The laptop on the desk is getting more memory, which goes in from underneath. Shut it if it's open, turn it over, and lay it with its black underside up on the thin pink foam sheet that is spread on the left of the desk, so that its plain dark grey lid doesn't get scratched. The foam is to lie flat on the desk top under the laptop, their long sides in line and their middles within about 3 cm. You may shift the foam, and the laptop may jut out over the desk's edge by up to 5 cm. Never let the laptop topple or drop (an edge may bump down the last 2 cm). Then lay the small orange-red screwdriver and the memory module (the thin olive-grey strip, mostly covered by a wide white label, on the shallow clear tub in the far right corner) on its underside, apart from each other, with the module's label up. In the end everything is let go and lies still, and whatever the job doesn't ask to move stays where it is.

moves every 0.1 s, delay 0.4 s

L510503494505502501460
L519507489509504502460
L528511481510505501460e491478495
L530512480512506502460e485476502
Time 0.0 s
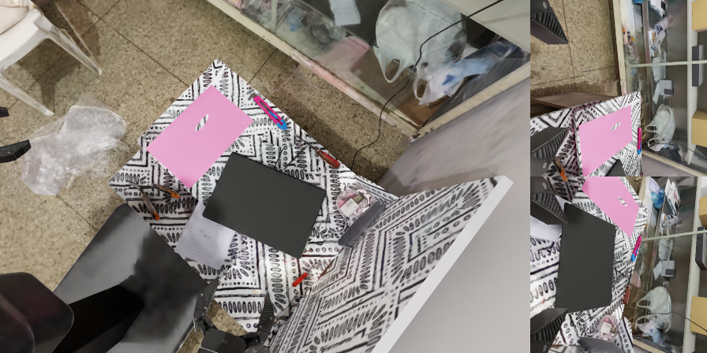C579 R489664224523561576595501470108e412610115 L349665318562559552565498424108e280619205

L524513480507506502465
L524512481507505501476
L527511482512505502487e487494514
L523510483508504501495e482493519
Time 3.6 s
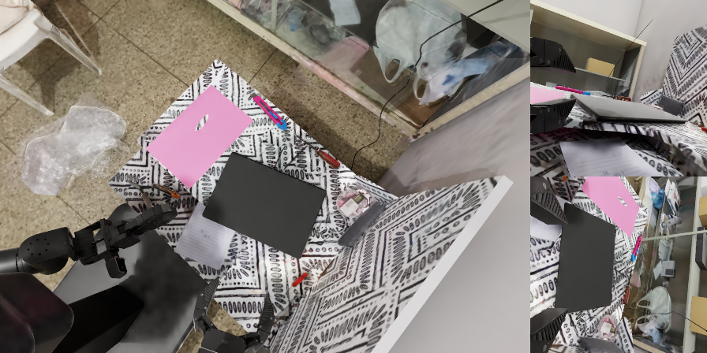C579 R489664224523561576595501470108e412610115 L434700266587501549509598482038e304651224

L514513491504500502500e517507509
L511511493504500502500e514507513
L509505494503501501500
L506504495502501501500
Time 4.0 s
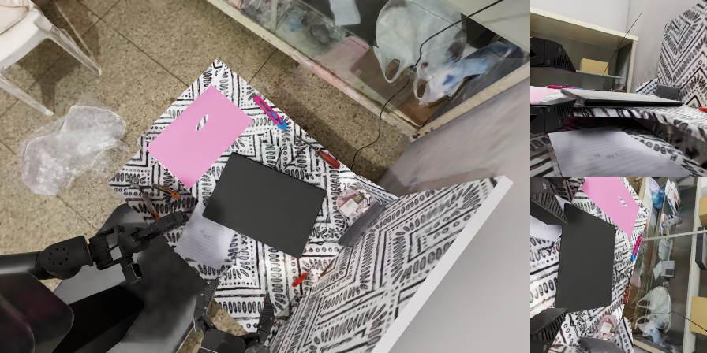C579 R489664224523561576595501470108e412610115 L441706261588500547505600491038e312654226

L506505497
L506505497502500501500
L505503497e507504510
L504503497502500501500e506504513
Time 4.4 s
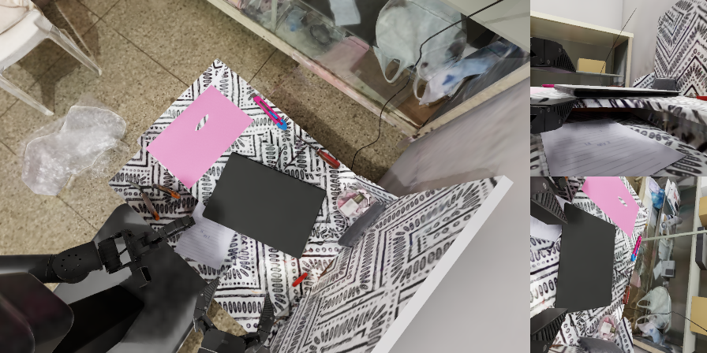C579 R489664224523561576595501470108e412610115 L444710258588500547502600496038e317656229

L506502496503501500500
L505503497
L504503498501500501500
L502501499
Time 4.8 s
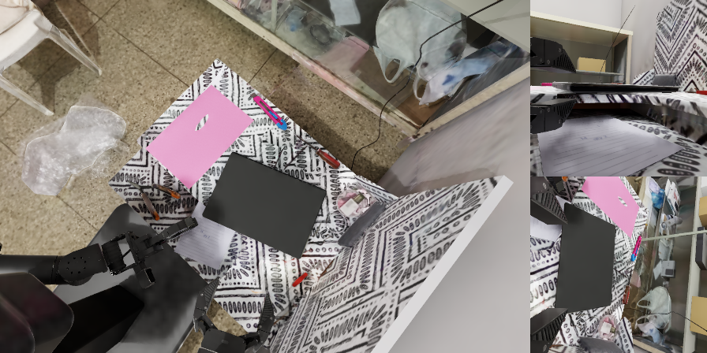C579 R489664224523561576595501470108e412610115 L446712257588501548501600498038e320657230

Le501502507
Le500502507
L502498500
hold
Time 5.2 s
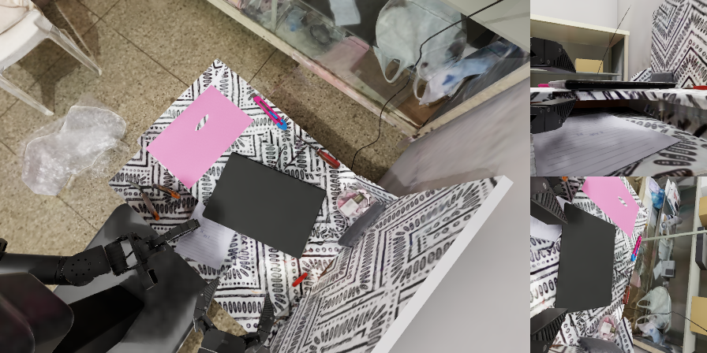C579 R489664224523561576595501470108e412610115 L447713256588500547500600500038e322658231

hold
hold
hold
hold
